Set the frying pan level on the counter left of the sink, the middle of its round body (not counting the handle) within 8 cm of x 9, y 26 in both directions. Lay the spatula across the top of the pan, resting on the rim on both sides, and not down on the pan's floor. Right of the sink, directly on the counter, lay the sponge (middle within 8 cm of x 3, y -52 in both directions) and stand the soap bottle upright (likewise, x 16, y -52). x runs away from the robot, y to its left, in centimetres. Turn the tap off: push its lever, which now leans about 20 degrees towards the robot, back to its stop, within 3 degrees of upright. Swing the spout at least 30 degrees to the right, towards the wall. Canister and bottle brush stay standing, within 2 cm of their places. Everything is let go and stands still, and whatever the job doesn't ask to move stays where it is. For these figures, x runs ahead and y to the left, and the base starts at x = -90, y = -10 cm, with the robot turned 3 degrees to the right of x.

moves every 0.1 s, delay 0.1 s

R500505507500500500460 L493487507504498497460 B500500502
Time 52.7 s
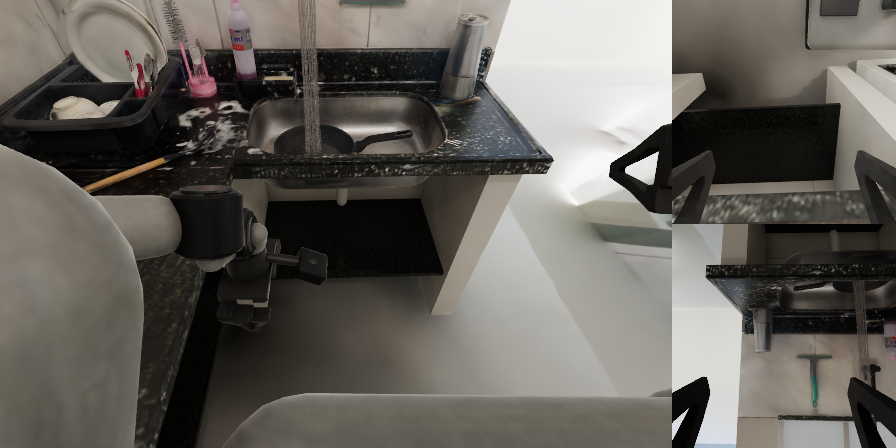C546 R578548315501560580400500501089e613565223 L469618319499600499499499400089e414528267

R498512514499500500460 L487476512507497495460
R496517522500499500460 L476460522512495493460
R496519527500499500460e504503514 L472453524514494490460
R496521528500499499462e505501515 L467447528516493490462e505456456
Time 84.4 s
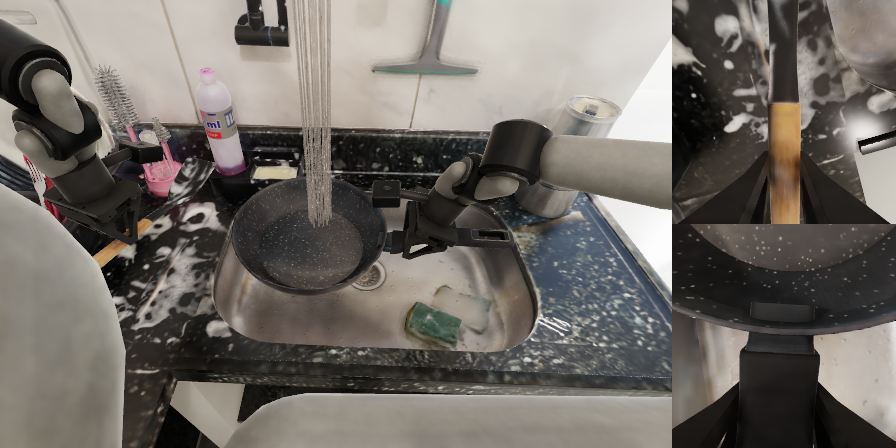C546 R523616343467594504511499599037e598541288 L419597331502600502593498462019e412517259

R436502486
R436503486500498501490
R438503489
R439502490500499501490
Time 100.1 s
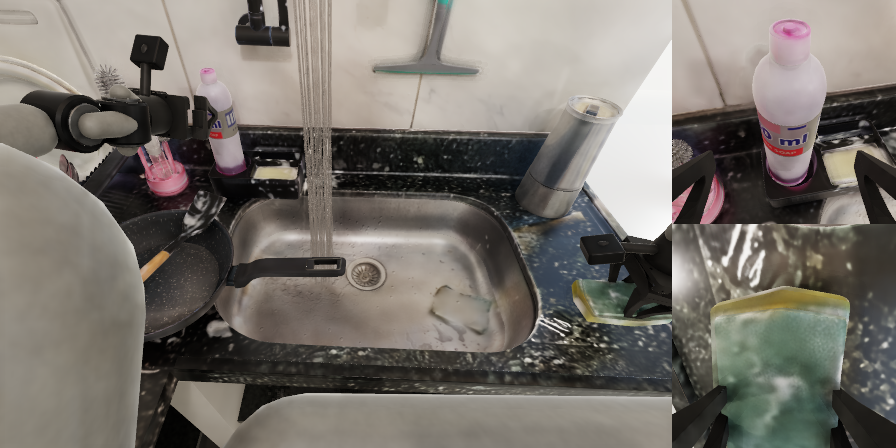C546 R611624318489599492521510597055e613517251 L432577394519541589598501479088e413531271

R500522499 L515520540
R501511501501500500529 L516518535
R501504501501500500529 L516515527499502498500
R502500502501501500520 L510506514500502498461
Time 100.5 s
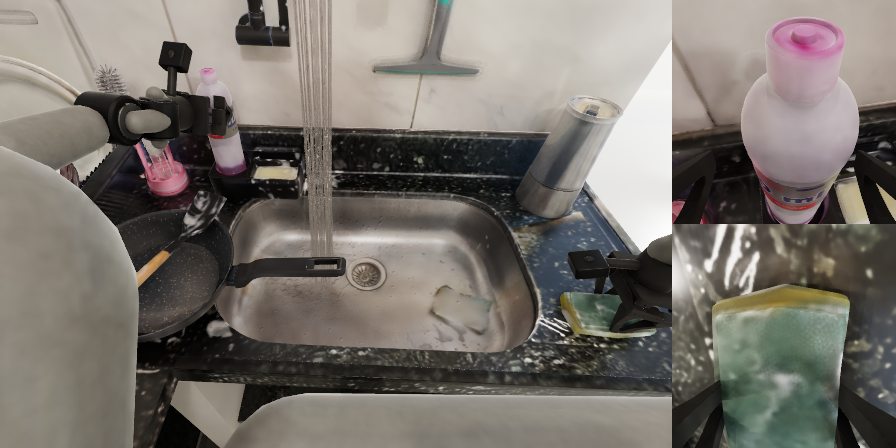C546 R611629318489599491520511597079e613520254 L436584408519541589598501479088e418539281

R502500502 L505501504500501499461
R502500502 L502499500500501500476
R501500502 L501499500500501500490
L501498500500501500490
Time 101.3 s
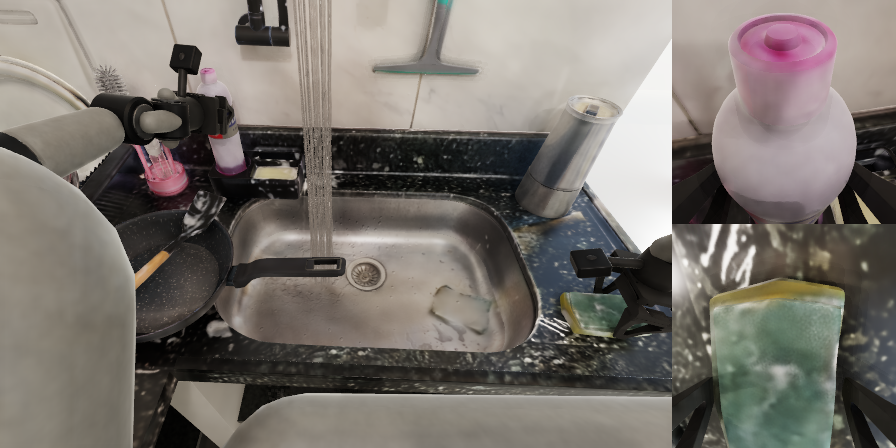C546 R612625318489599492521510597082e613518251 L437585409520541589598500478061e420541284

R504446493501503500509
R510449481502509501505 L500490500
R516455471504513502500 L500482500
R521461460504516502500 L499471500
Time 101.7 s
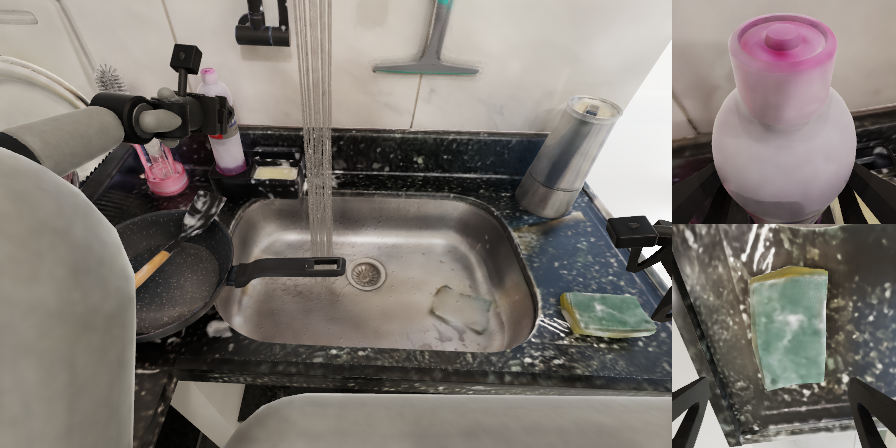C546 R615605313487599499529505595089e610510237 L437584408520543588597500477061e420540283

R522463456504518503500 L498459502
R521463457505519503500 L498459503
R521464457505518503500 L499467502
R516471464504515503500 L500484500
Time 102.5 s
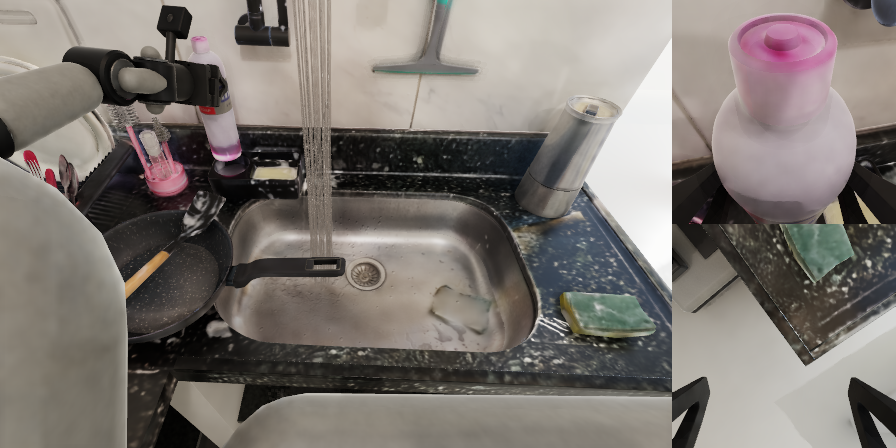C546 R631585295485598514561498579089e601504212 L440571415521542588597500477061e422535288

R496500499 L500495501
R497500499 L500495501
R497500499 L500497500
R497499499 L500498500
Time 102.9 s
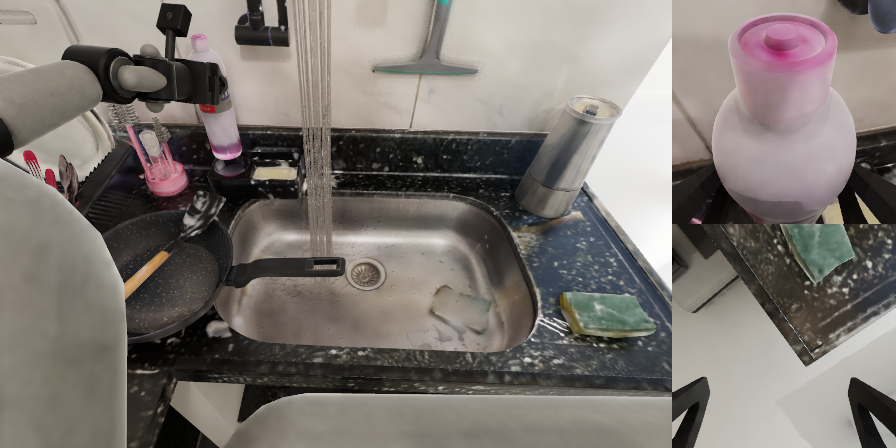C546 R630585295485598514561498579089e600504211 L440570415521542588597500477061e422534288

R497500499
hold
hold
hold
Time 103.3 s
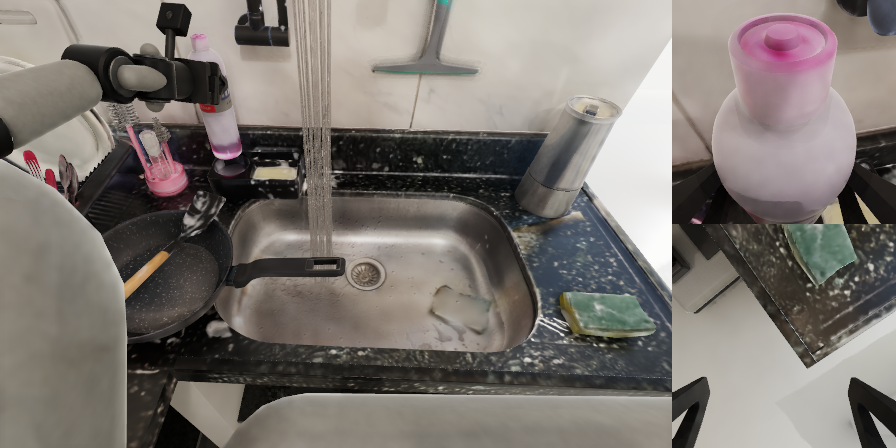C546 R630585295485598514561499579089e600504211 L440570415521542589597500477061e421533286

L506494486500503500490
L512489471500507500490
L514485454500510500490
L515486443499512500490
L519489439499514501490
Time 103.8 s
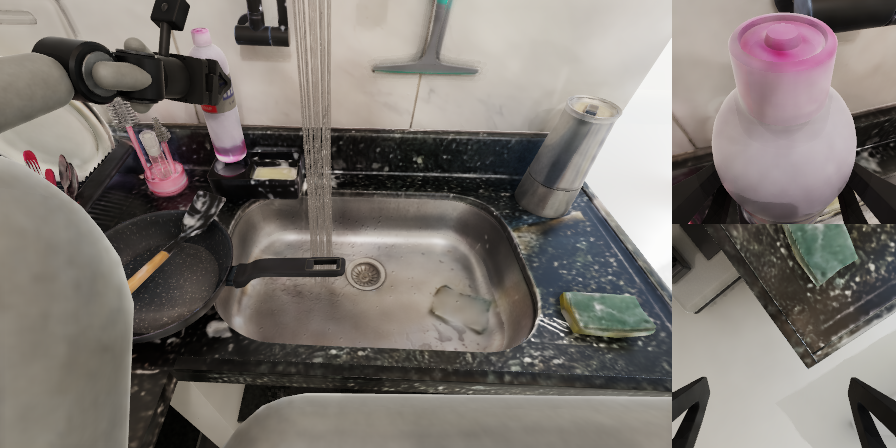C546 R630585295484598514561499579089e600504211 L448564398533541585593499464061e416525275

L519491440500513501490
L521498438500513500490
L522502437500513500490
L523502441500513501490
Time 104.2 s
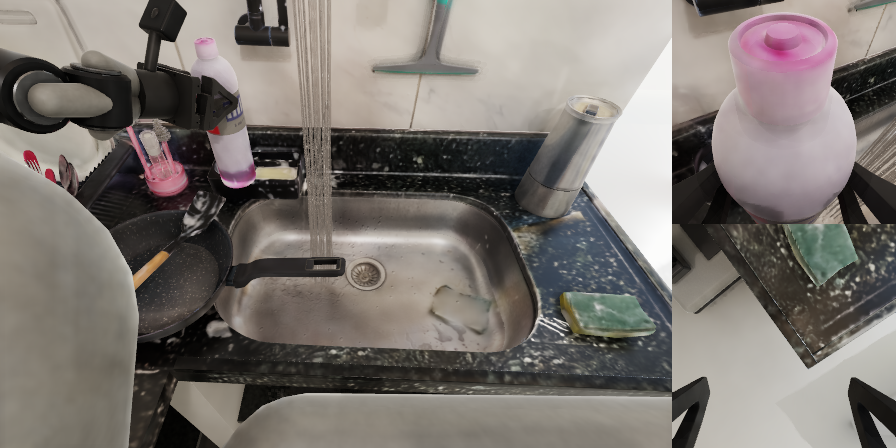C546 R630585295484598514561499579089e600504211 L458561373549541577584499446061e414514256

L525501444500513501490
L533501453500512500490
L539504460500512500490
L549505472500512500490
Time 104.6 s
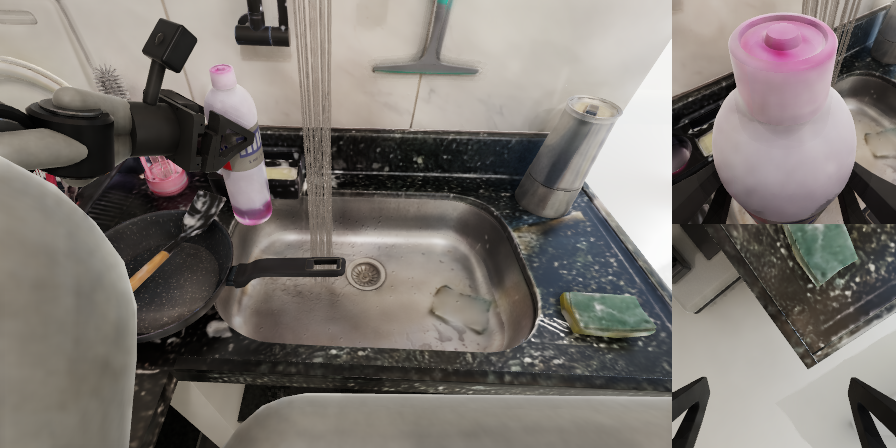C546 R629585295484598514561499579089e600504211 L471562353561541568574500433061e416509246

L557507480500512500490
L562509489500511500490
L570511492499511499490
L572512494499511499490
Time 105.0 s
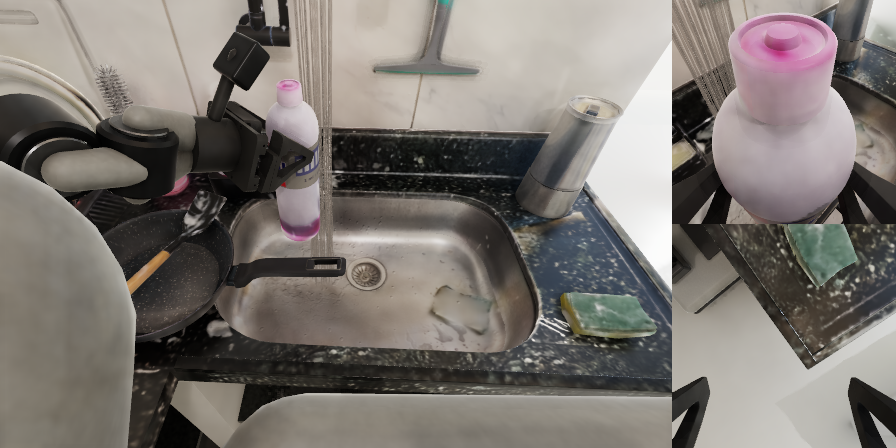C546 R627585289484598513561499579089e598505206 L491564342569541559565500424061e413513247

L572511495499512500490e507521555
L572510495500511499490e515518558
L571507496501510500490
L573506495501510499490
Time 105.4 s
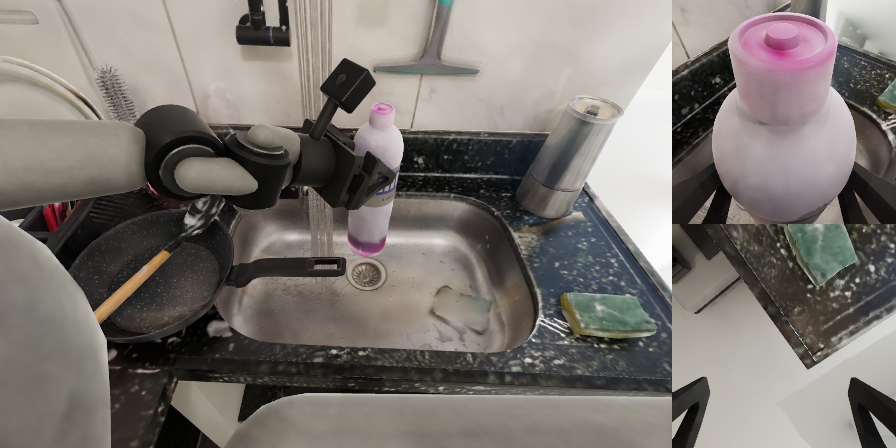C546 R627585289484598513561499579089e598505206 L519568340577541549554500416061e417522269

L572511494499510500490
L572511496500509499490
L572512494499508499490
L572513492499508499490e551523544
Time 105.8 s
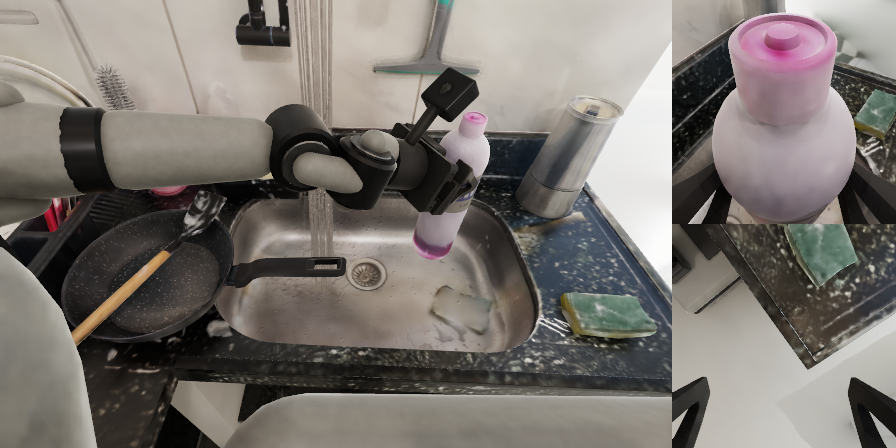C546 R627585289484598513561499579089e598505206 L546573340581542541544501410061e431532290

L572511493500508499490e554521538
L571513494499507499490
L571514493499507500490
L570517499499506500490
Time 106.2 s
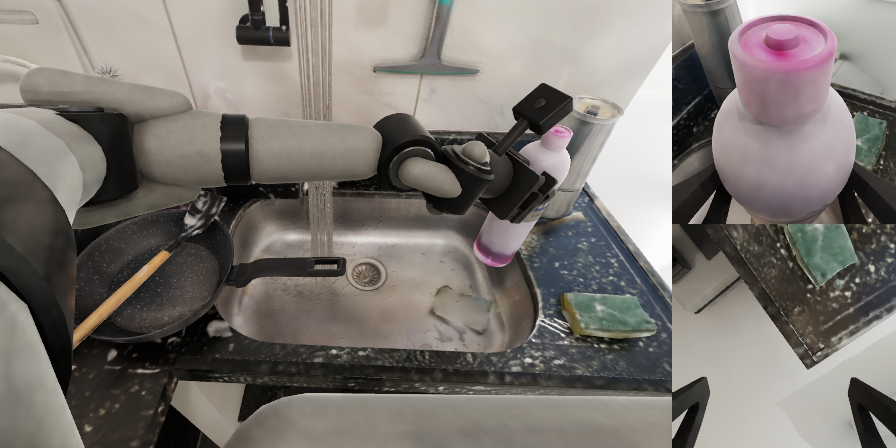C546 R627585289484598513561499579089e598505206 L573577340584542534537500407061e453540303

L569516504500505499490
L568515508499504499490
L569515510499503499490
L561517509
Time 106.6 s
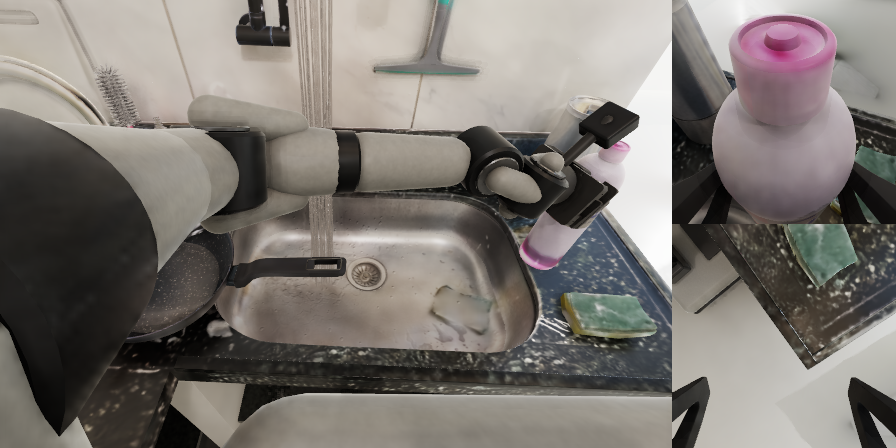C546 R627585289484598513561499579089e598505206 L598584347585543532535501406061e476546307

L553521505500503499490
L532518499
L515515494e513515495
L507509493499502499526e503512498
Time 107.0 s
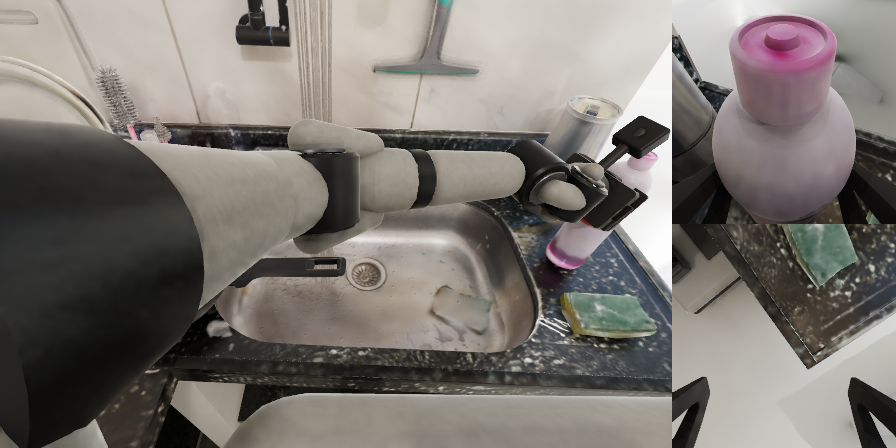C546 R627585289484598513561499579089e598505206 L610591349585542531534502406061e492550305

L503506495498501499526
L503501497500501500518
L503501496
L503501496
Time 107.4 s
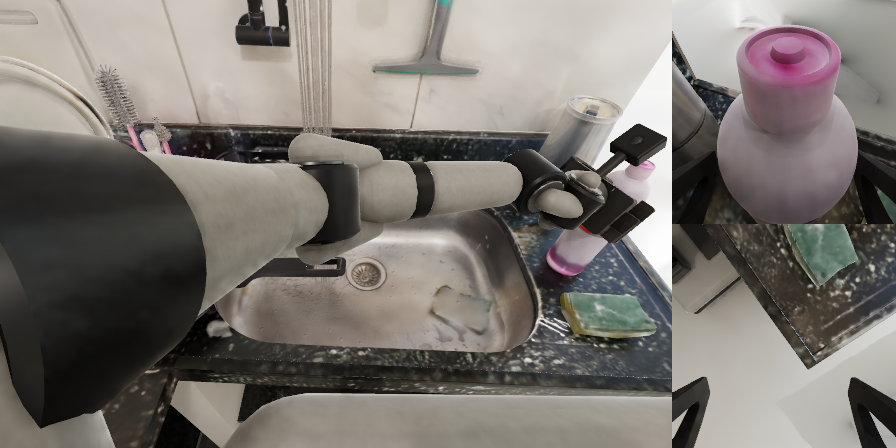C546 R627585289484598513561499579089e598505206 L611592349585542531534500406085e492553305

L502502496
L502502497
L491497495
L481492492
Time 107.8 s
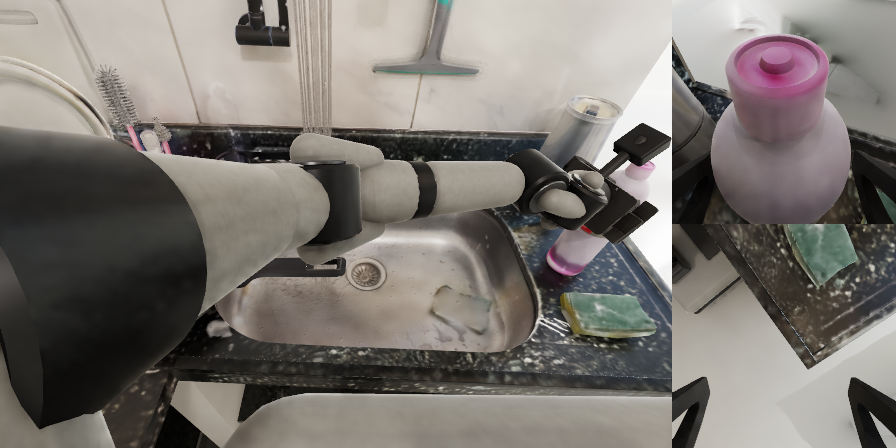C546 R627585289484598513561499579089e598505206 L611591347586541530532500405085e489552305

L466487491
L455487493
L459490494
L466494496
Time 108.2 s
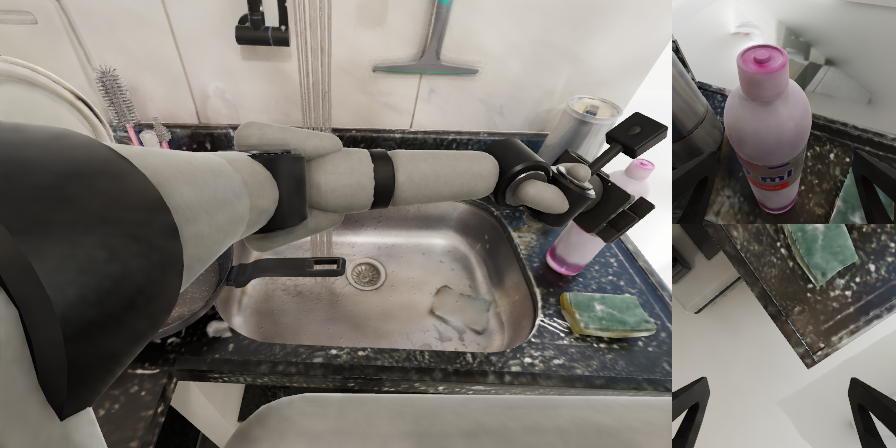C546 R627585289484598513561499579089e598505206 L598584342587540529532500405085e478551307

L480499498
L491502501
L497504501
L498503500
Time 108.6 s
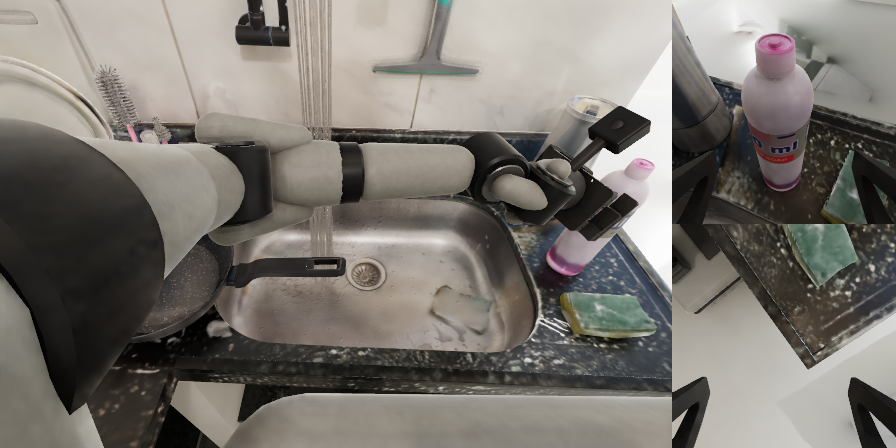C546 R627585289484598513561499579089e598505206 L594583341586541530532500405085e472549307

L498503500
L497503500
L498502500
hold
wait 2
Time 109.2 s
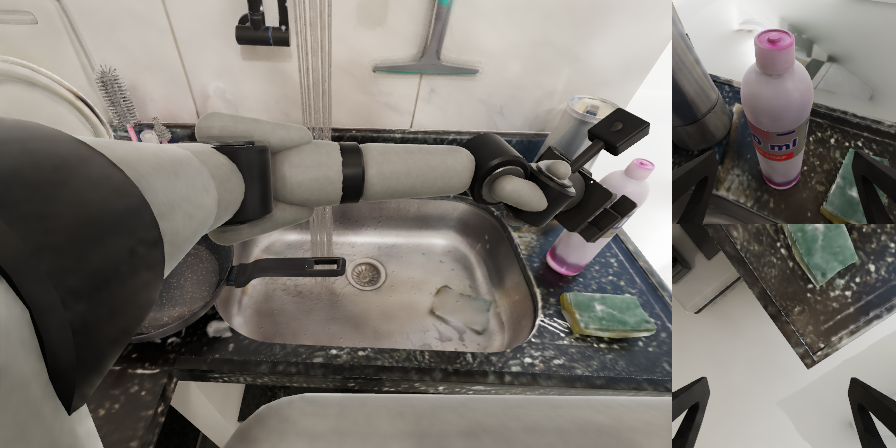C546 R627585289484598513561499579089e598505206 L594583341586541530533500405085e472549307

hold
hold
hold
hold
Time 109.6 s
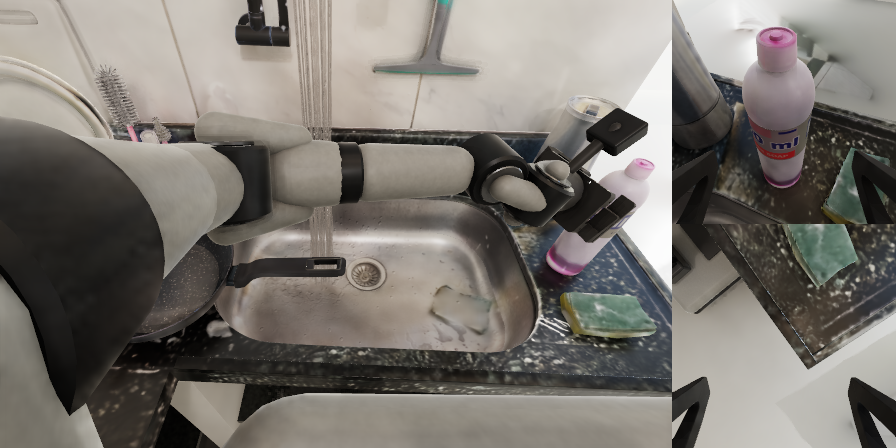C546 R627585289484598513561499579089e598505206 L593583341586541530533500406085e472549307

hold
hold
hold
hold
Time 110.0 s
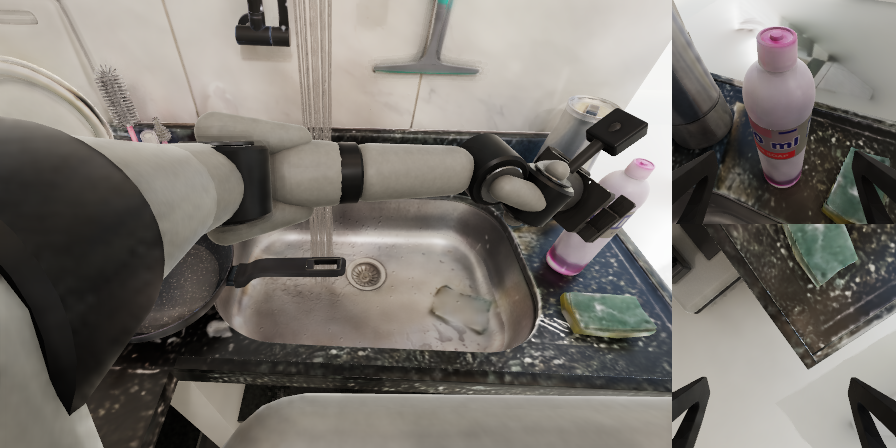C546 R627585289484598513561499579089e598505206 L593583341586541530533500406085e472549307

hold
hold
hold
hold
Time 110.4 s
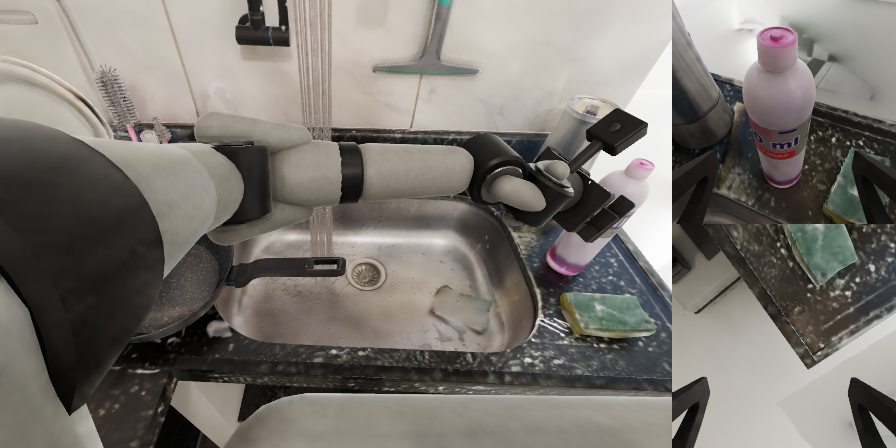C546 R627585289484598513561499579089e598505206 L593583341586541530533500406085e472549307

done
